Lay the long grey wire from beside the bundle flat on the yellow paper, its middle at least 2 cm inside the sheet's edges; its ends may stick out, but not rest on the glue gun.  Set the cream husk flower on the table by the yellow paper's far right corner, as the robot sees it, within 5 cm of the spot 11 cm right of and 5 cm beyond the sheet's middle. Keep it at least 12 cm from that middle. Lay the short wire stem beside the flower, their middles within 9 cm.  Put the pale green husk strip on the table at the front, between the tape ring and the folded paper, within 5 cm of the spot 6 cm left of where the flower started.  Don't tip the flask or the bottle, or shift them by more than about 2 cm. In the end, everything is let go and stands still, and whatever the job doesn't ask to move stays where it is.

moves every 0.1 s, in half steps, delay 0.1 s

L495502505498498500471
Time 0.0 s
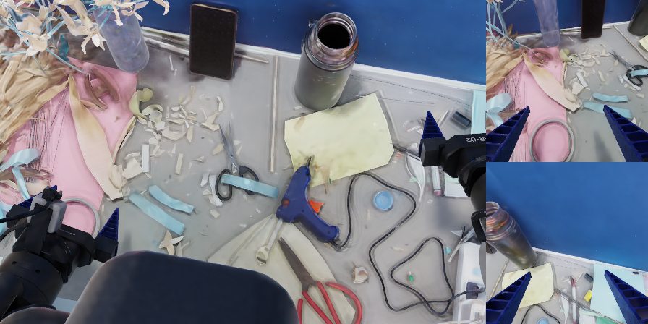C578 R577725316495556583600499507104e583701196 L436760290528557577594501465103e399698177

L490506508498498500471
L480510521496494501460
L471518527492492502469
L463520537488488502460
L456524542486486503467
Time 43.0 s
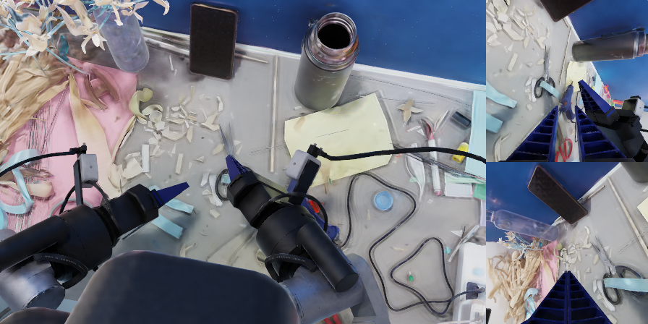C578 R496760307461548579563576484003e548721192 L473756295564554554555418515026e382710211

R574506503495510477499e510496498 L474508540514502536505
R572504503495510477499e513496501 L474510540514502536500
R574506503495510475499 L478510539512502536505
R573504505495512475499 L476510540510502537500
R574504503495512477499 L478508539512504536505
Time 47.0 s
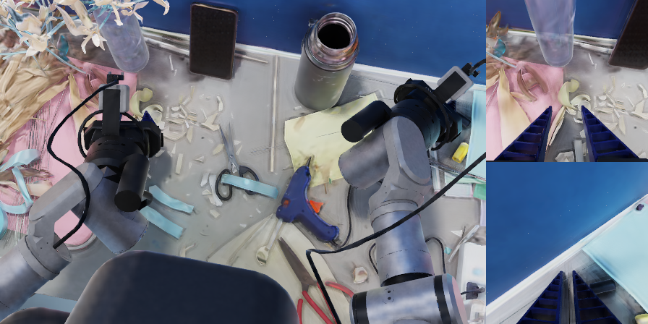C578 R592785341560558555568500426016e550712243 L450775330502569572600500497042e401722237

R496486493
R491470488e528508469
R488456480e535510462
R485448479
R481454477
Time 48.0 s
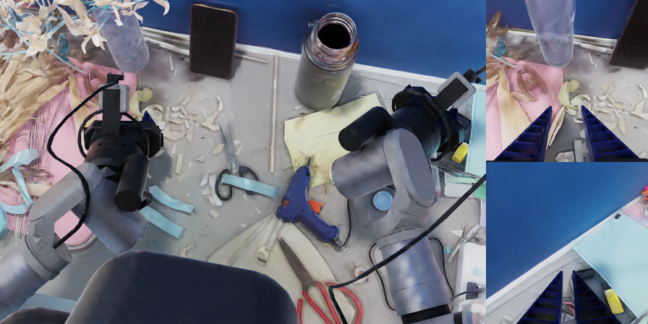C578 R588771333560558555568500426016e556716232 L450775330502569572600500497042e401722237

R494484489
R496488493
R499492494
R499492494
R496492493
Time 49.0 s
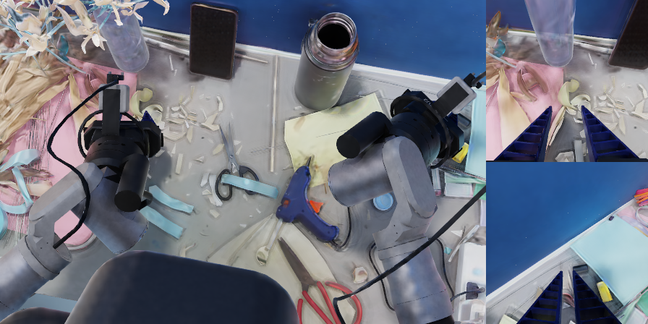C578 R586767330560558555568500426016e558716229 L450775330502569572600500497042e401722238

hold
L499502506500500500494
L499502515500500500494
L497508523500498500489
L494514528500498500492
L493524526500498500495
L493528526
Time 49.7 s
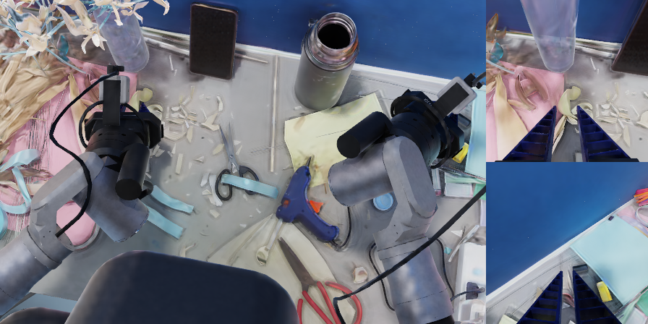C578 R586767330560558555567500426016e558716229 L450778335502569572600500498029e402722241

L495534515
L495534507
L498530500
L500524498
L500516500
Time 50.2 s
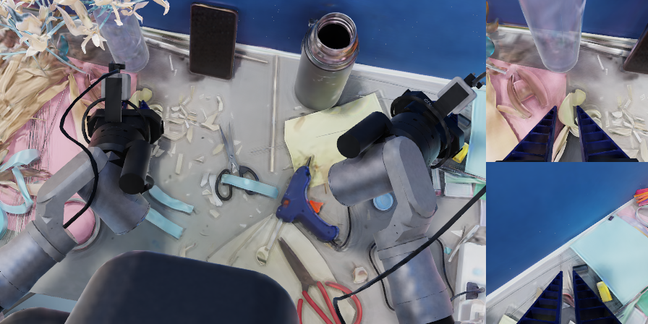C578 R586767330560558555567500426016e558716229 L449785337501569572600500498029e404722242

L500512498
L500506498500498500494
L500502498500498500494
L500502498500500500488
L500502500500500500488
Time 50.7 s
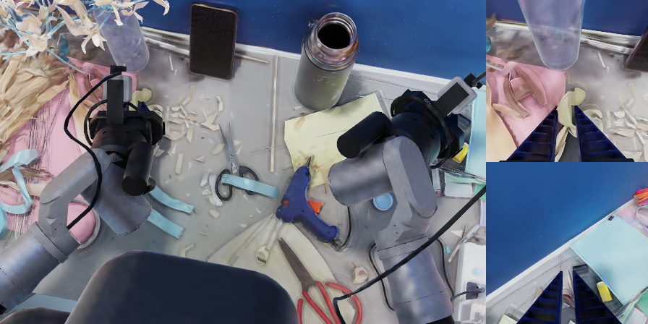C578 R586767330560558555567500426016e558716229 L449786337501569572600500499020e405722242

L498502500500500500489
L498502498500500500490
L500500500500500500494
L498500500500500500494
L498494498500500500494
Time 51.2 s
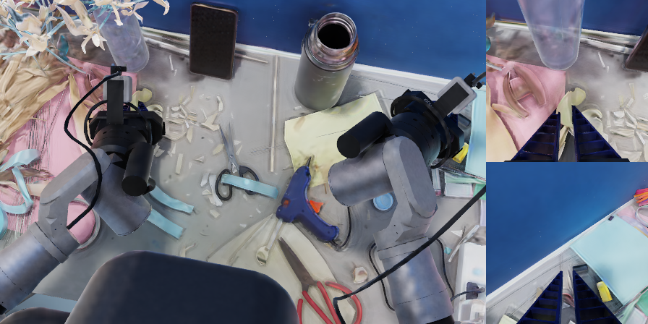C578 R586767330560558555567500426016e558716229 L449786337501569572600500499018e404722242

L499486496500500500504
L500470490
L499458486
L499452478
L499452467
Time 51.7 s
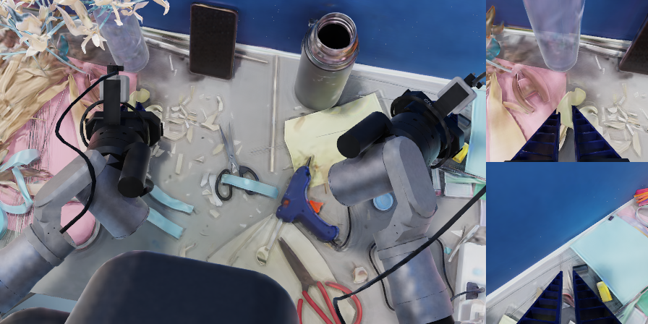C578 R586767330560558555567500426016e558716229 L449778334501569572600500499018e402722240

L500466471
L500478480
L500490490
L499496496
hold
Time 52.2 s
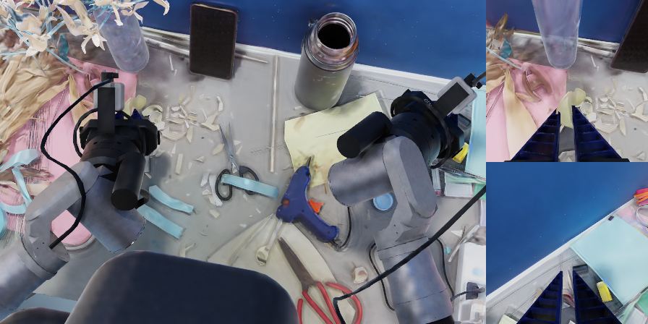C578 R586767330560558555567500426016e558716229 L449773330501569572600500499018e400722237

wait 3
L500500492
L501500484500504500500
L503502467500510500500
L503500454500514500500
L504500440500518500500
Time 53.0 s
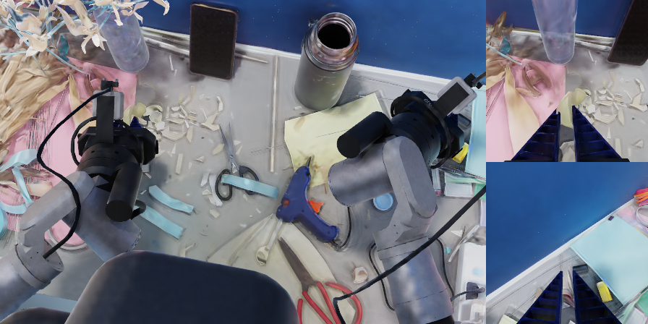C578 R586767330560558555567500426016e558716229 L449773324505569572600500493017e396720233

L504500432500522500500
L505502425498522500500
L505500425500522500500
L507498425500522500500
L504500423498522500500
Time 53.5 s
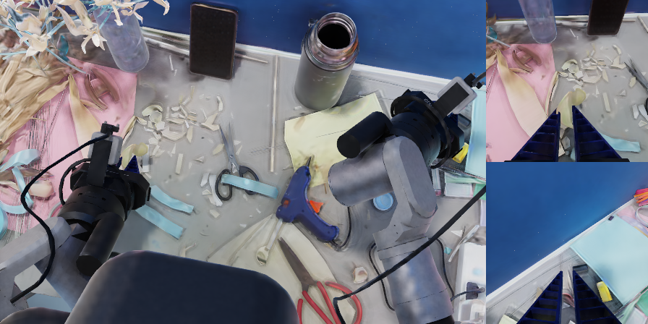C578 R586767330560558555567500426016e558716229 L449773306518569570597501474017e384714221

L505500427500522498500e465466448
L503500426500522498500e468462447
L499506427500518500500
L502510430500516500500
L500524433498512500500
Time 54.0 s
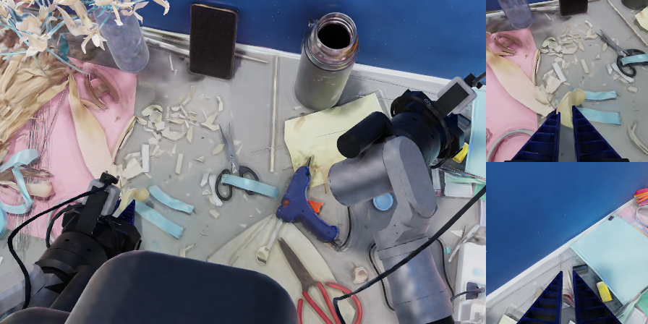C578 R586767330560558555567500426016e558716229 L450774288531569566590500457017e377706210

L495532438498508500500
L491542447
L491544457
L496540472
L498534482
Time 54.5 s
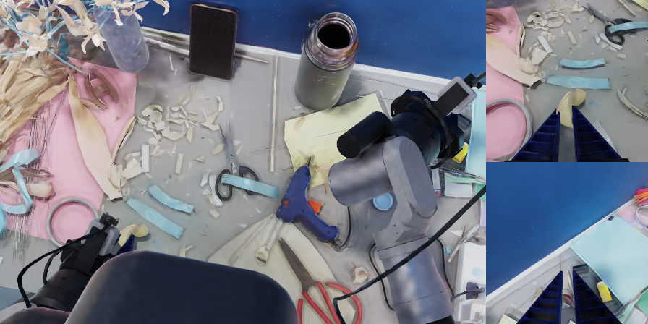C578 R586767330560558555567500426016e558716229 L449783276533569564589500453017e377702201

L498522492
L499516496
L500506500500500498517
L500502500500500498517
L500500502500500500511e507502492
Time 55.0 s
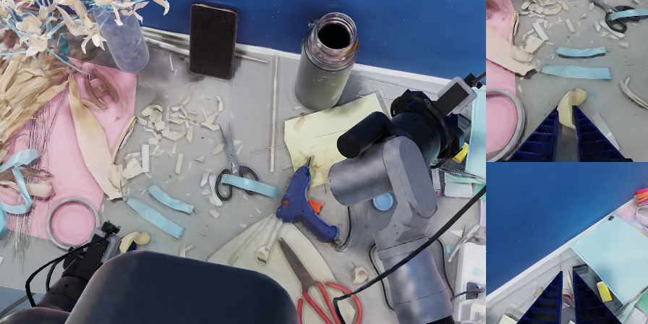C578 R586767330560558555567500426016e558716229 L449786275534569564588500453032e378702200

Le507502492
hold
hold
hold
L500488502
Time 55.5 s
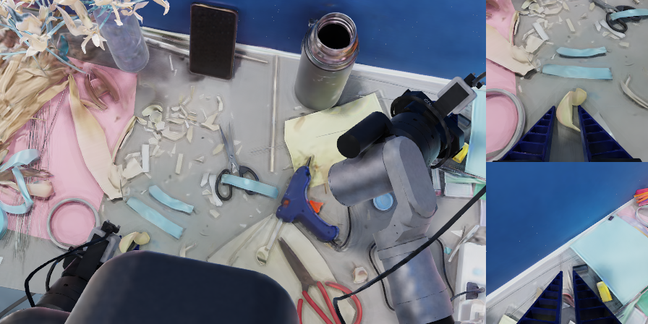C578 R586767330560558555567500426016e558716229 L449786275534570564589500454033e378702199

L500474502
L498452498
L494438493
L488430490
L481432490
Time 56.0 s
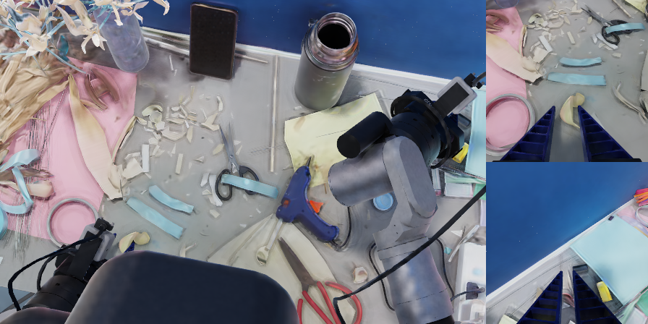C578 R586767330560558555567500426016e558716229 L447774274534569564588500453033e374697199

L484448491
L488464492
L493482495
L496496499
hold
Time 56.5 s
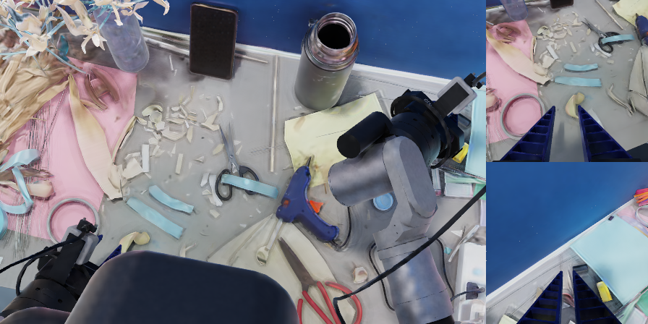C578 R586767330560558555567500426016e558716229 L445766273534569564588500453033e370691198

hold
hold
hold
hold
hold
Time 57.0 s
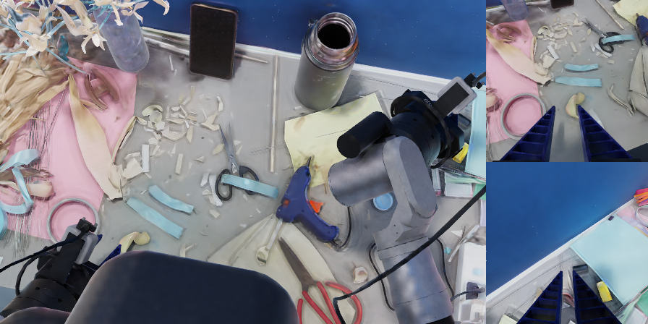C578 R586767330560558555567500426016e558716229 L445766273534569564588500453033e370691198

hold
hold
hold
hold
hold
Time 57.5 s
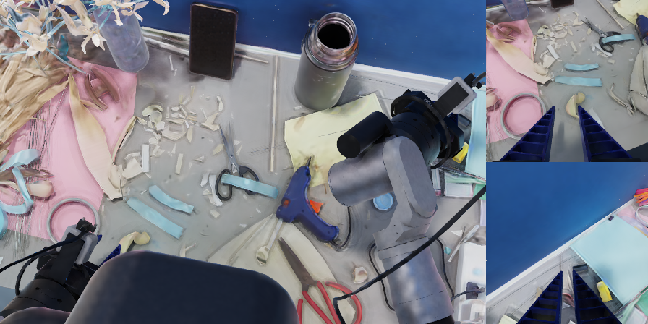C578 R586767330560558555567500426016e558716229 L444766273534569564588500453033e370691198

hold
hold
hold
hold
hold
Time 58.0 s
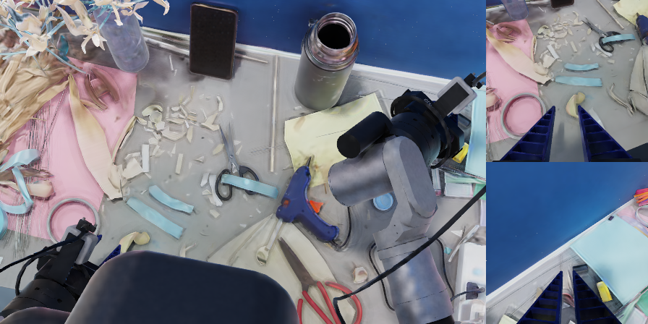C578 R586767330560558555567500426016e558716229 L444766273534569564588500453033e370691198

done
